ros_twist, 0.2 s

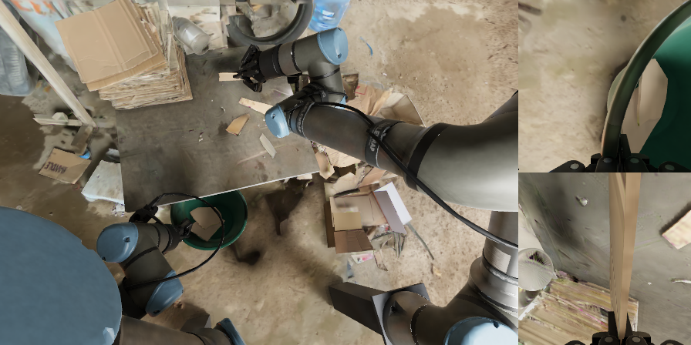R 767 32 549, 38 64 -67, -89 5 -45, 4. L 345 267 337, 9 -25 -96, 57 -78 25, 3. Camera 258 120 1139, 30 -15 -94, -19 -98 9

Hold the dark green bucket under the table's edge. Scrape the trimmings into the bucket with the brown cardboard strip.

right_twist: {linear: {x: 0.000, y: 0.000, z: 0.000}, angular: {x: 0.00, y: 0.00, z: 0.00}}
right_gripper: {position: 0.000}
left_twist: {linear: {x: 0.005, y: -0.179, z: 0.007}, angular: {x: 0.10, y: 0.10, z: 0.25}}
left_gripper: {position: 0.000}
